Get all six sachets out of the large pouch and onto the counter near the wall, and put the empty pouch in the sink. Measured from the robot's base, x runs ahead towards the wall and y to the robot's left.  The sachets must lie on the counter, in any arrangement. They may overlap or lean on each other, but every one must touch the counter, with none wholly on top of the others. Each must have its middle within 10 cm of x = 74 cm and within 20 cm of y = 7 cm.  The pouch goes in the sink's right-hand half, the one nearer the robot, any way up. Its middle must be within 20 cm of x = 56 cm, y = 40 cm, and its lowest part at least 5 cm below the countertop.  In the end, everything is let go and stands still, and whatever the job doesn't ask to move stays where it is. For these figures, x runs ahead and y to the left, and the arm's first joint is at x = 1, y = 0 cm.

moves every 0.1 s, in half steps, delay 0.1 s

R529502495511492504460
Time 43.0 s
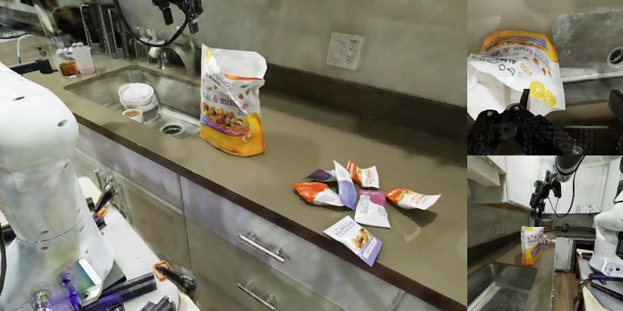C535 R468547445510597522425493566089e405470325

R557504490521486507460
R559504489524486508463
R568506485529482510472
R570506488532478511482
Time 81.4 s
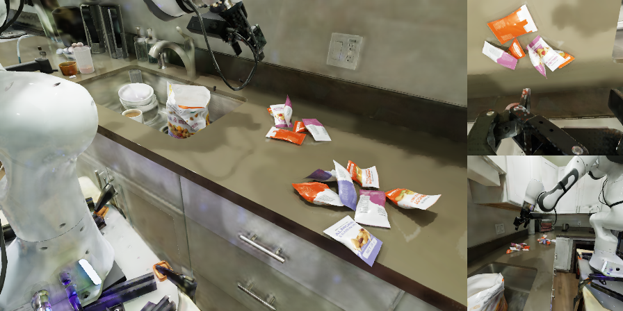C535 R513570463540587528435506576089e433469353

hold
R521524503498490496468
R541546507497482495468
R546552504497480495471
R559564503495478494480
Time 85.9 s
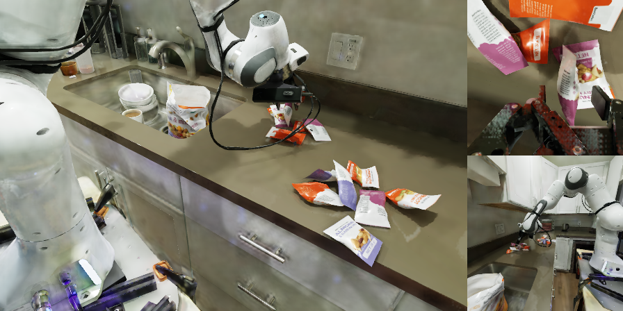C535 R546613472532586540408517536056e465493380

R510524515
R507520514
R506516513497498499460
R504512509497498499460
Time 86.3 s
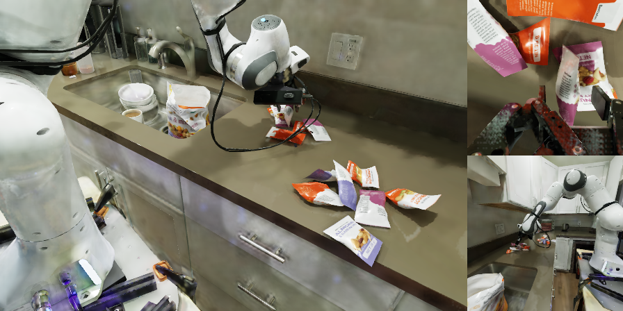C535 R547615473532586540408517536055e466495381

R503508507497498499460
R503508505497498499460
R499510503497498499465
R496512502497498499471
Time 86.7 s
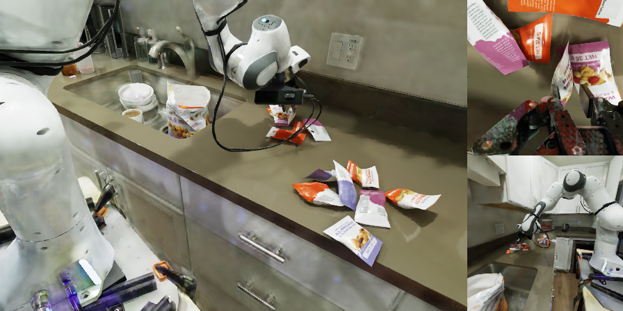C535 R548615474532586541408517536028e467495381

R498508501497500499472
R498506501497500499472
R498504501497500499473
R498504501
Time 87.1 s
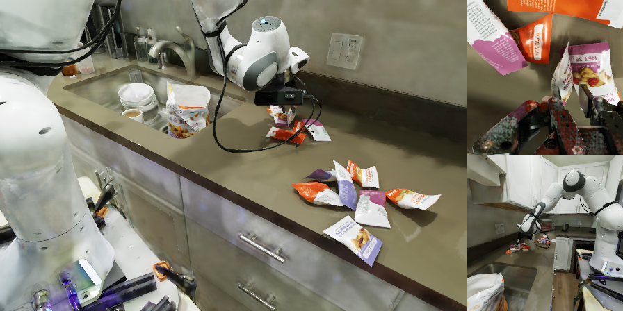C535 R548616474532586540408518534028e466496382

R497504499
R497504499
R497502499
R497502499
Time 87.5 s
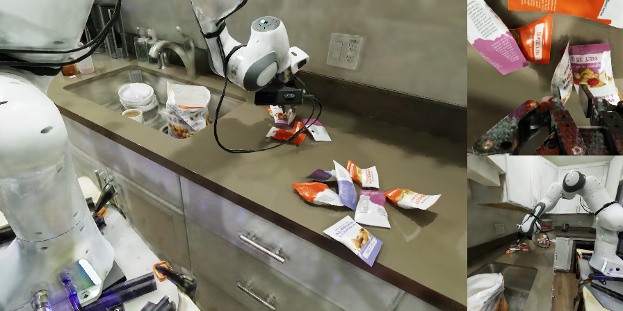C535 R548616474533586540408519535028e466496383

R497502499
R497502499
R497502499
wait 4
R488480494
R480458492
R463442493
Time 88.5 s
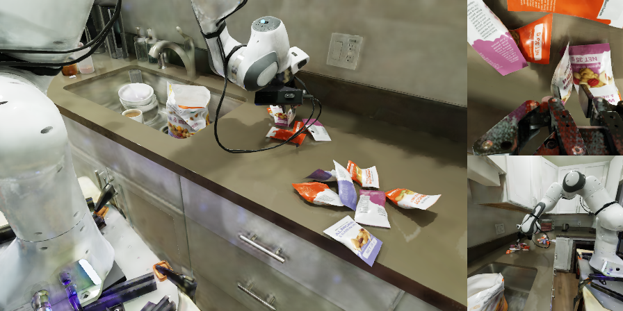C535 R548616474532586539408518535028e466496383

R451428495500502500490
R430428503497506499490
R417434507494510496490
R433446504496508495490
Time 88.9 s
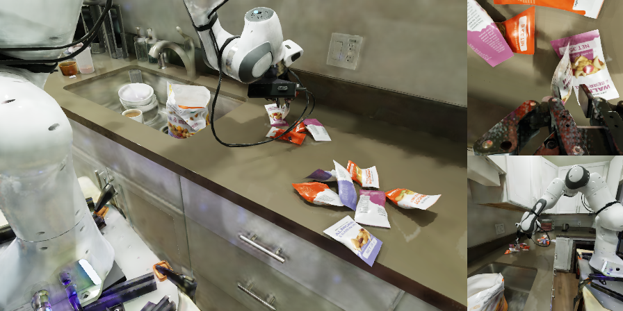C535 R541611476532587538408518536027e460492383

R431462509493512495490
R432474511491516495475
R447480506491516495483
R442490519488518494491
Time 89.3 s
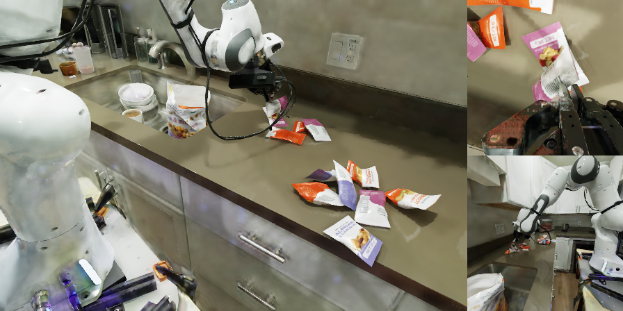C535 R530609480535589531411522539005e448489388

R448500521486520494500
R465504519488518494500
R479514526490518494500
R494520525490518494500
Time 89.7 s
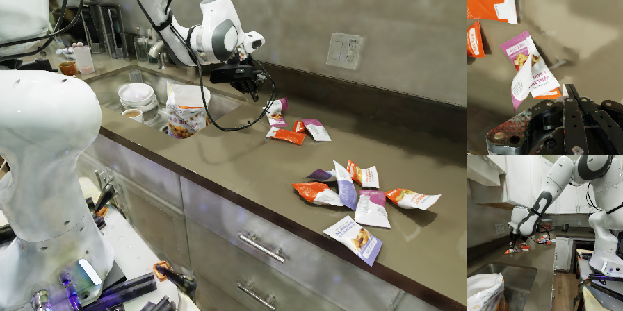C535 R520610482538590520415526545000e436490393

R507522523489516492500
R510520524492514493500
R513516523495510494500
R513514518498506496500
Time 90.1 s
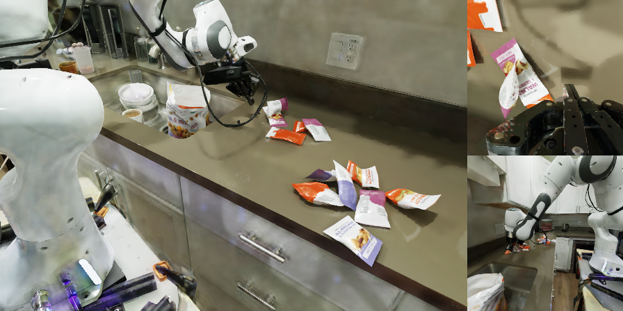C535 R517614484542590511419531550000e431495399

R516510515
R514508511501504497500
R514508511
R512506512
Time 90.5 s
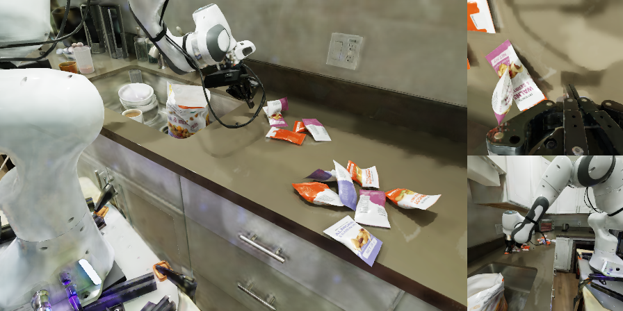C535 R517618486543590509421533551000e430498402

R510500511
R509496509
R509492509
R509490509
